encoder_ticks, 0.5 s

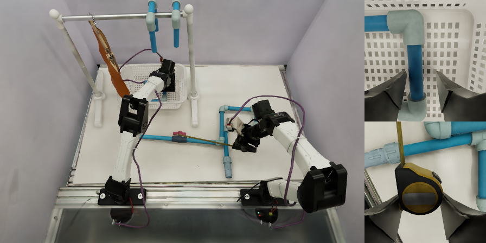R joints 12 71 53 -60 -24 -62, 206 -219 114, 8 43 -90, 98 -22 -2, 54. L joints -19 143 122 -35 -14 -17, 570 142 35, 60 4 -80, 4 -100 -2, 44. Camera -164 49 967, 49 0 -87, 0 -100 0
2189,2859,2648,1370,1778,1342,54,1829,3673,3438,1655,1894,1858,44

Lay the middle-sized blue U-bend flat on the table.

2189,2859,2648,1370,1778,1342,30,1817,3591,3400,1624,1880,1849,44
